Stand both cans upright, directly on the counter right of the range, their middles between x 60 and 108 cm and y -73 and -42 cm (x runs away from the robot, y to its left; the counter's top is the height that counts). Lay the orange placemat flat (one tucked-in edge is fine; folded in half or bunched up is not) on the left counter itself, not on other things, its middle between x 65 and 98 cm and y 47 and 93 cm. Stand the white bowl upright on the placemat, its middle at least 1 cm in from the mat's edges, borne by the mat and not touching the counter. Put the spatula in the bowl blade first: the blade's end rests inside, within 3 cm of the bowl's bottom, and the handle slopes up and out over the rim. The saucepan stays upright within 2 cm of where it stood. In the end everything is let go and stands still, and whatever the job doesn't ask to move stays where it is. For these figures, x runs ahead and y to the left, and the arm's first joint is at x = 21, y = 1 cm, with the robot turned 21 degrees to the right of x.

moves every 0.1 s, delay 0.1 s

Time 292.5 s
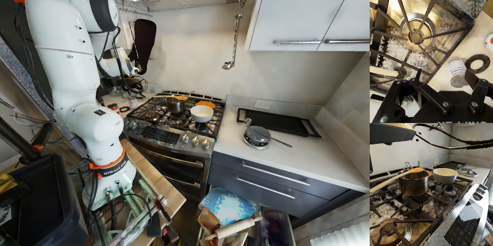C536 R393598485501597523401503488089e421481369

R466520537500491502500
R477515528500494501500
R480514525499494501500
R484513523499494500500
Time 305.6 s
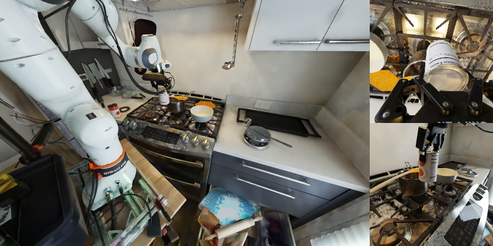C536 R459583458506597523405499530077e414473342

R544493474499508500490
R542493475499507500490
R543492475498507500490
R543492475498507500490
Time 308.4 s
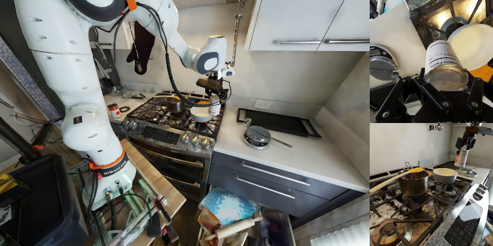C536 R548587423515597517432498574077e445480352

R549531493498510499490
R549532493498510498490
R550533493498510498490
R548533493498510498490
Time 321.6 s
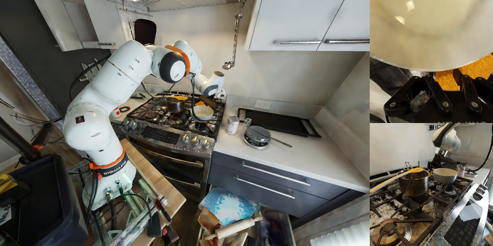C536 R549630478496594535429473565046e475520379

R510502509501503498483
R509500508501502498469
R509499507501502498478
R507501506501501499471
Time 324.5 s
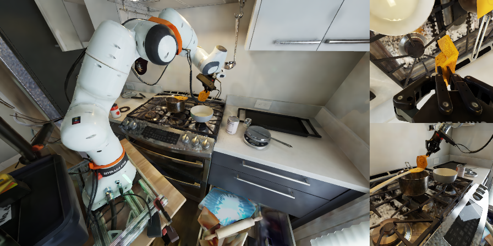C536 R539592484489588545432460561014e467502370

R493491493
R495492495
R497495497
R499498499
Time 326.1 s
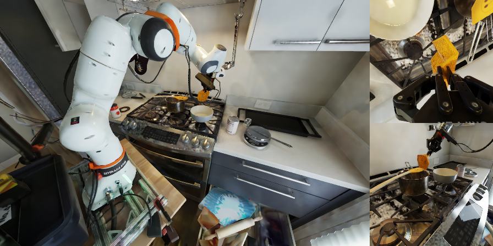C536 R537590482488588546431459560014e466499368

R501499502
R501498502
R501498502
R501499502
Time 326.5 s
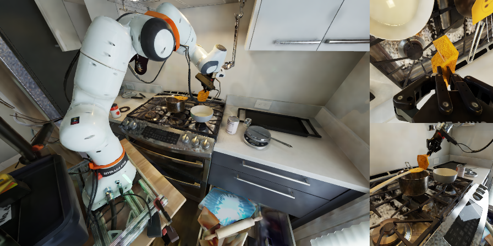C536 R537590482488588546431459560014e466499368

hold
hold
hold
hold
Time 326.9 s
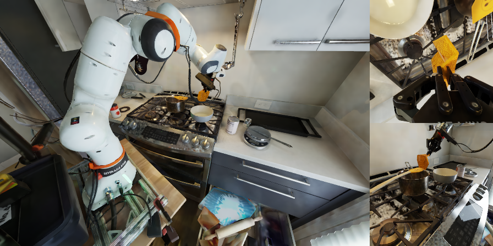C536 R538589483488588546431459560014e466499368

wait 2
R489486484499496500490
R479472467499493500490
R468459452498491500490
R460450438497490499490
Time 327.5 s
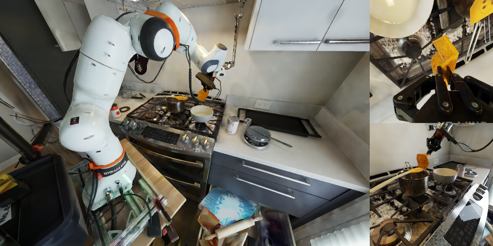C536 R536587481486587547429458557014e465498367

R464462446496493499490
R456465446496493499490
R449469446496491499490
R446473450496491499490
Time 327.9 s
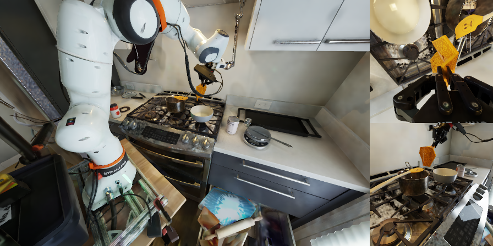C536 R529573470483588545424459550014e456487359

R446476453496491498490
R447478457496492498490
R459487465497495499490
R458490469497495499490
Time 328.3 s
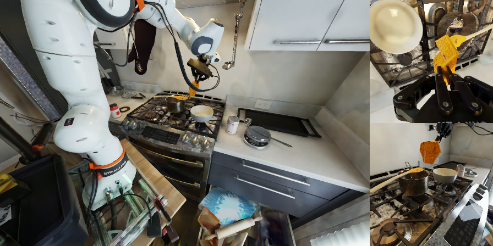C536 R516564461480588542418461543014e444480353

R456492472497494499490
R451492474497493498490
R447492477497493498490
R445493480497494498490
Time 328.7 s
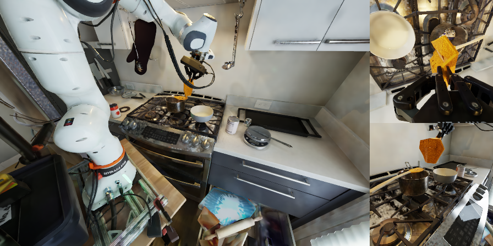C536 R505561458477589540415462537014e435476350

R445494482497494498490
R446498486498494498490
R446500489498494498490
R449502490498495498490
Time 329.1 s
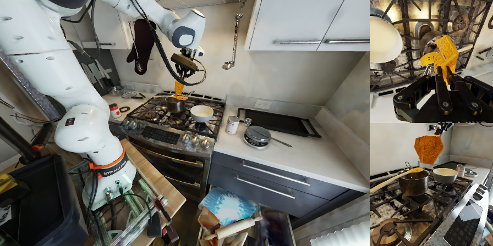C536 R490558457475589537412463530014e425474347

R449504492498495498490
R450505494498495497490
R453506495498495497490
R454506497498496497490
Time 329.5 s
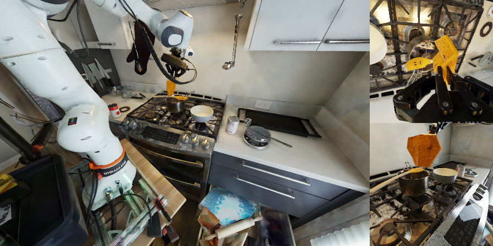C536 R475559459473590535410464524014e418473345

R455506498498496497490
R457506499499497497490
R457506499499498497490
R457506500499498496490
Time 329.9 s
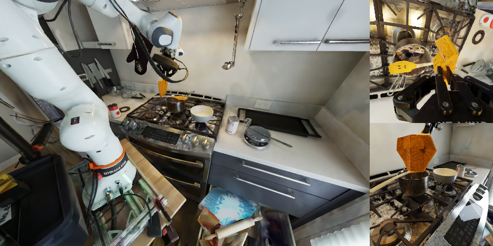C536 R460559462471590531408465516014e413473343

R459506500499499496490
R459506501499499496490
R459506501499499496490
R461506501499500496490
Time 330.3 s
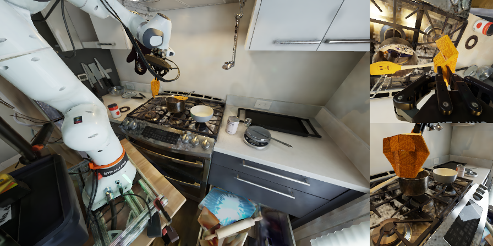C536 R446560465470591529406466509014e409473342

R460507502499500497490
R460507502499500497490
R462507502499500497490
R461507503499500496490
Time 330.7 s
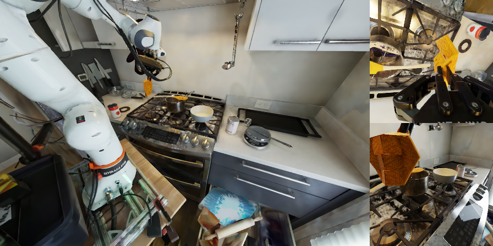C536 R431561468469591527406467503014e406473341

R461506504499499496490
R462506504499499496490
R462506505499499496490
R463506506499499496490
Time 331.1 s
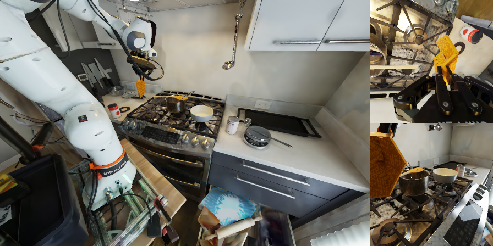C536 R417562470469592525405468497014e405474341

R464505507499499496490
R464505509499499497490
R464505511499499497490
R465505512499498497490
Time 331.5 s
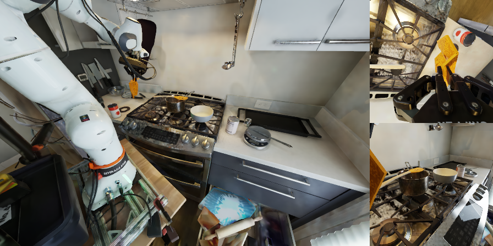C536 R403563472469592524405470492014e403474341

R464506513499498497490
R463506514499498497490
R464506514499498497490
R463505515499498497490
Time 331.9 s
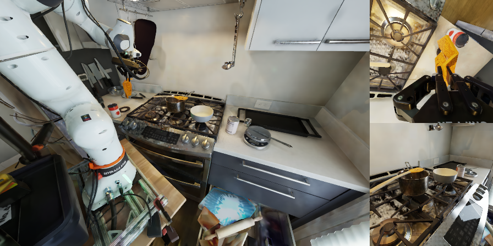C536 R390564475469592522405471486014e405474344

R462505515499497497490
R462505516499497497490
R461505516499497498490
R460505517500498499490
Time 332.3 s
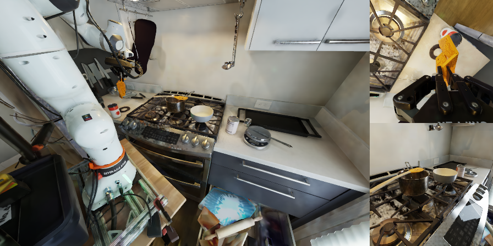C536 R377564478470593520406474480013e408474349

R460505517500498499490
R459505517500497499490
R457506517500497499490
R458506517500497499490
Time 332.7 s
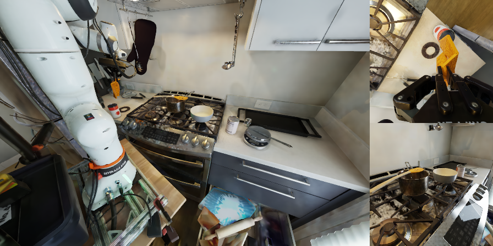C536 R364565481470594518407476474013e414476356

R457507518499497500490
R456508518499497500490
R458509518499497500490
R458511517499497499490
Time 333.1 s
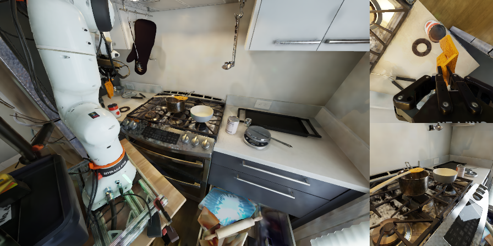C536 R349566484470594517408476468013e418480366

R458513516499497498490
R460513515499497498490
R460515513499497497490
R460516513499496497490
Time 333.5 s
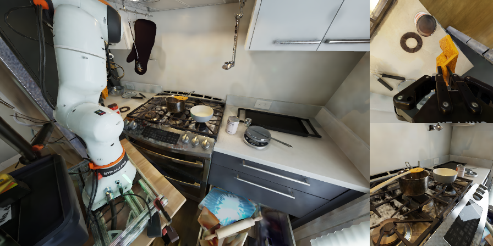C536 R335569488468594516411476462013e418486377

R462516513499497496490
R462518512499497496490
R462520512499497496490
R463521512500497496490
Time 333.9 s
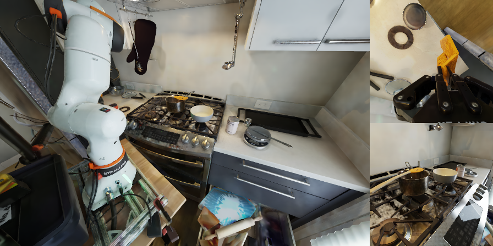C536 R322574490468594513413477456013e414493386

R463523512500496496490
R463525512500496496490
R465525511500497496490
R464527511500497496490
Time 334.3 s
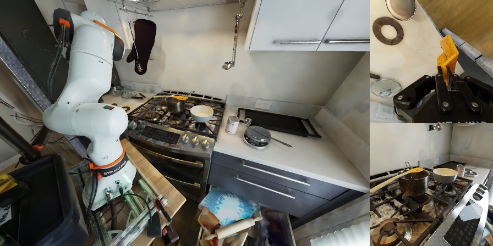C536 R310580491468594511416478450013e408501393

R464528511501497496490
R465527511501497496490
R466529511501496496490
R466530512501496496490
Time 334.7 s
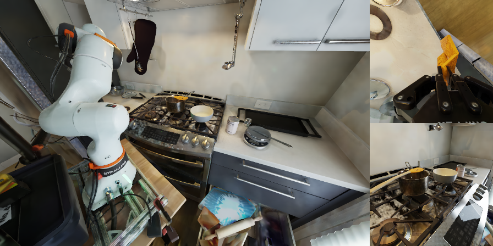C536 R298588492468594510419478446013e400510398

R468530512501496496490
R482535516502496496490
R496540520502497496490
R507539521502497496490
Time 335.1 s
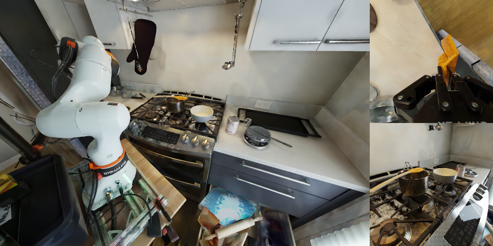C536 R289598494469595508421479443013e392520402

R520534524502498497490
R527529526502499497490
R530524526503499498490
R531527525503499498490
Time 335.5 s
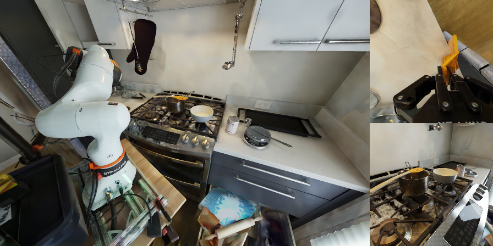C536 R294609500470595507421479442013e391528405

R530531523503499498490
R528533521503499498490
R526535520503499499490
R526535520
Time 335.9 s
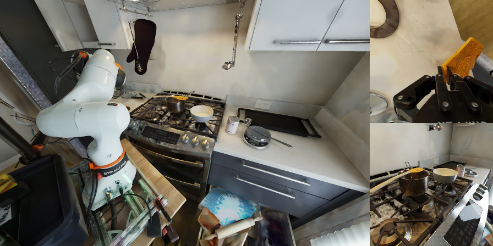C536 R303617506470595507421480442013e394532407

R525535520
R527533522
R527529522
R525525522
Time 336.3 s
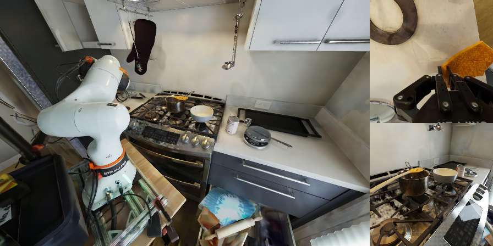C536 R312628511470595507421480442013e397538409

R518517517
R515513515
R513510514
R513509513
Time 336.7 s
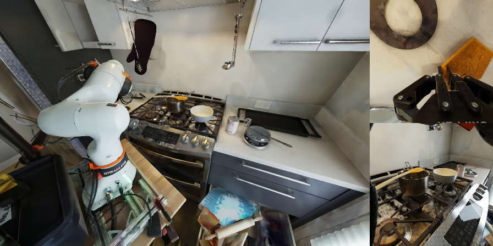C536 R318633516470595508421480441013e398544411

R512509511
R511508509
R510507507
R509506507
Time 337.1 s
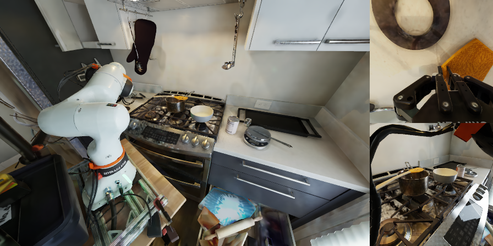C536 R321636519470595509422480441013e398546411

R509506506
R509506506
R508505504
R506503502
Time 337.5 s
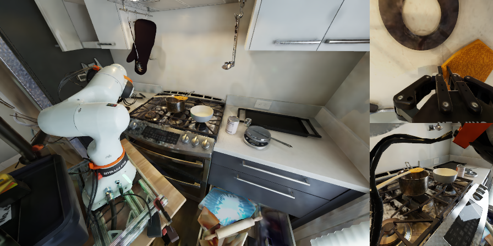C536 R323637521469595509421480441013e398548411

R504501500
R503500499
R503500499
R503500499
R503500499
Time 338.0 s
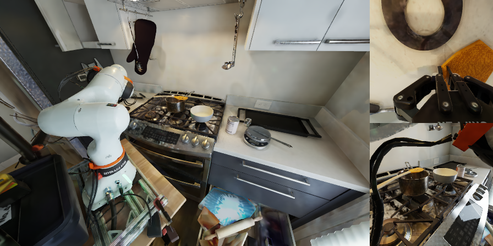C536 R323638521469595510422481441013e398549411

R502500499
hold
hold
hold
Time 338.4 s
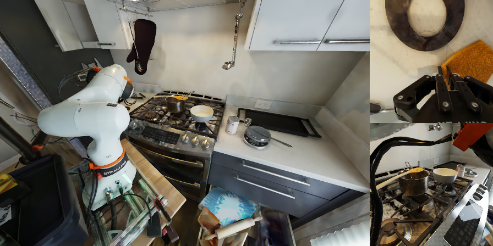C536 R324638521471595510422482441013e398549411

hold
hold
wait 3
R500499499500500500527
R500499499500500500527
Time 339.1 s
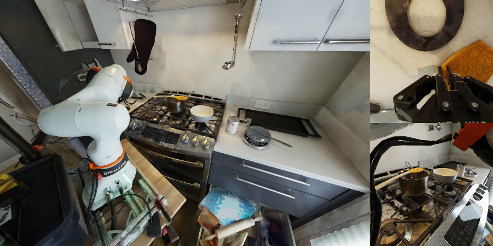C536 R324638521471595509422482441013e398549411

R500499499500500500527
R500500499500500499518
R500500499499500499509
hold
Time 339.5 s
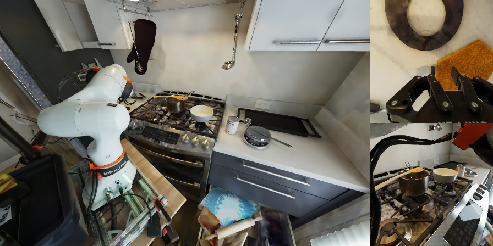C536 R324638521471595509422482440040e398549411

hold
hold
hold
hold
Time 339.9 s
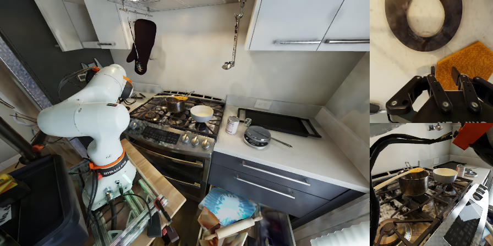C536 R324638521472596509422482440040e397549411

hold
hold
R506480497500501501505
R513458493500501501505
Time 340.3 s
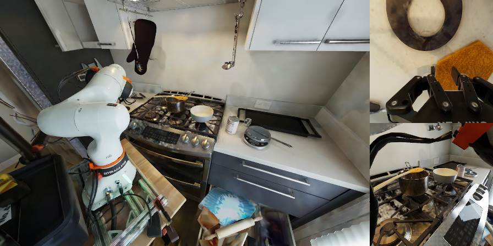C536 R324637521472596509422482440041e398548411

R515455479500505499540
R514459463500509497538
R513471448499512495540
R514482438499514494532
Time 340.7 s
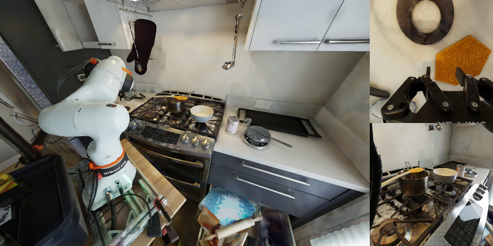C536 R326626520473596511419483444061e402537410

R519488435499514492523
R523488435499515492514
R522490450500511493505
R522488451501511494500
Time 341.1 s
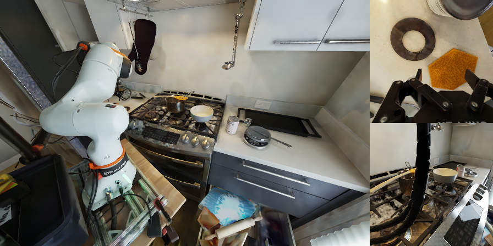C536 R328621506479597511411486456089e406520405

R521486451502511494500
R516489459502509495500
R515487455502509495500
R515486452502511495500
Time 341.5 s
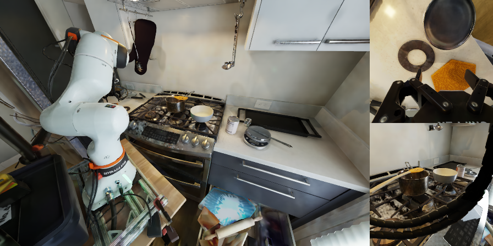C536 R333618496485598511407490465089e407509399

R512489461502508496500
R513488460502508496500
R512488461502508496500
R511489462502508496500
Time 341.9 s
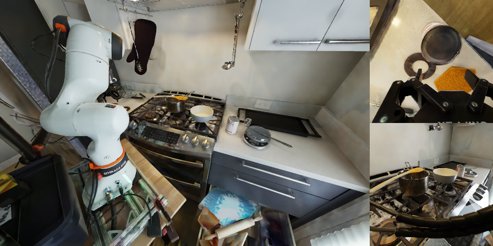C536 R336615487491599511404494474089e407500393

R508492469502506497500
R507493472502505498500
R505494474502505498500
R504495475502505499500
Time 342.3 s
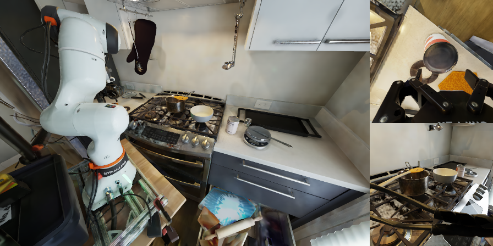C536 R339612480495599512402497480089e407495388

R503496476501504499500
R502496478501503499500
R501496479501503499500
R501496479501503499500
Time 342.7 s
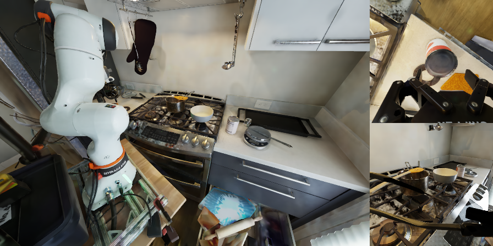C536 R340611477497599512401499484089e407492385

R501497479501503499500
R500497481
R499498483
R498499486
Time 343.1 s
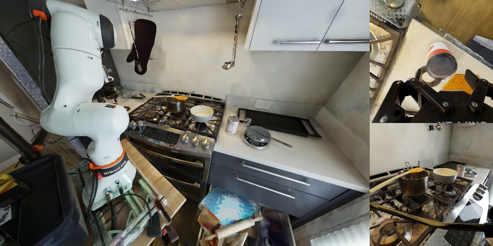C536 R341610475498599512401499486089e407491383

R498500487
R498500488
R497500488
R497500490
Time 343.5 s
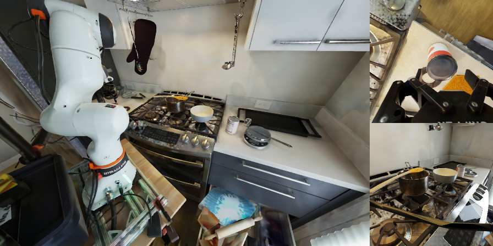C536 R342610473498599511401500487089e407490382

R497499493
R498499497
hold
hold
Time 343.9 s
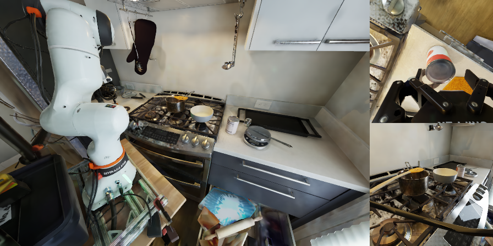C536 R341610471498599512401500487089e407489380

R499501502
R499501502
R499501502
R500501502
R500501502
R500502502
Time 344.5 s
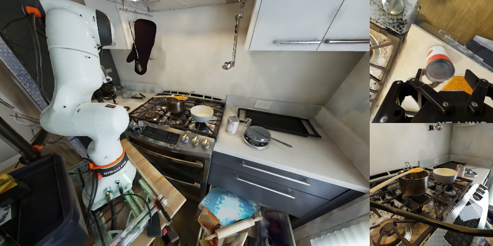C536 R341610471498599513401500487089e407489380

R499502501
R499502501
R499502501
R499502501
R499501502
R499501502
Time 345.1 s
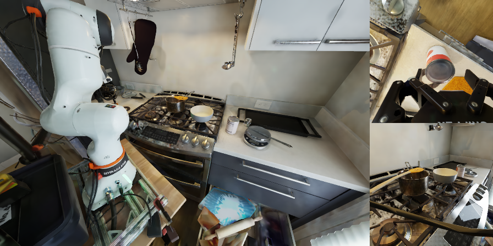C536 R341610471498599513401500487089e407489380

R499500502
R499499502
R499499502
R499499502
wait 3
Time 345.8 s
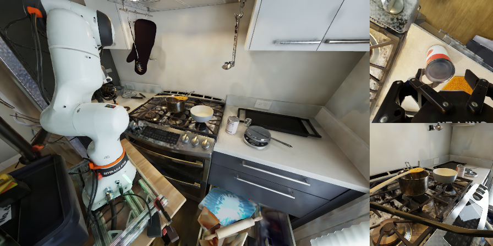C536 R341610471498599513401500487089e407489381

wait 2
R501503500
R501506500
R501508501
R500510501
R500510502
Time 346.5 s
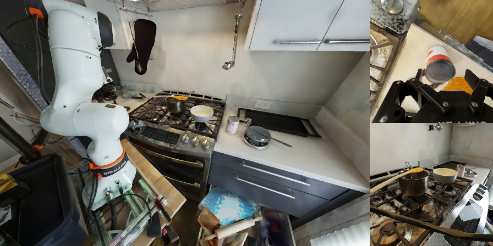C536 R341611471498599512401500487089e407490381

R501511503
R501511503
R502511504
R502510504
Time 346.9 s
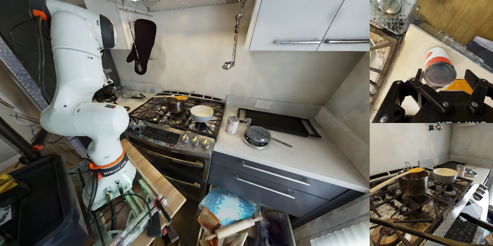C536 R341614471498599512401499487089e407491383

R501508504
R501508504
R501508504
R501509505
